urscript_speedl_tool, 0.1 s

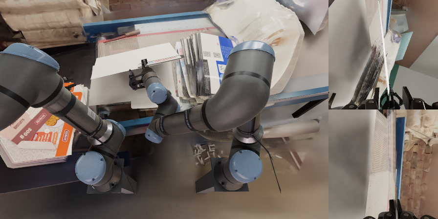R -108 727 654, -27 42 87, -15 -91 39, 5. L -471 734 551, 80 15 58, -7 -94 34, 35. Camera 941, 0 88 47, 100 0 0

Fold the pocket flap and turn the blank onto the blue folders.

speedl(in_tool([-0.103, 0.148, -0.214, 0.66, 0.01, -0.54]), a=5) # right
rq_move(255) # right
speedl(in_tool([0.000, 0.000, 0.000, 0.00, 0.00, 0.00]), a=5) # left
rq_move(153) # left
